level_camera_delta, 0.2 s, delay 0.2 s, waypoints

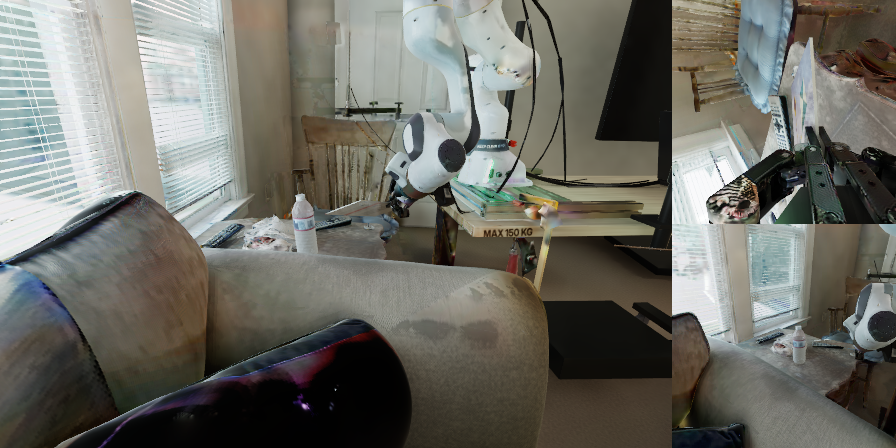R 164 313 1029, -24 55 80, 15 83 -53, 5. Camera 469, 0 34 94, 100 0 0

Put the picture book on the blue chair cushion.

R501496502500501500495
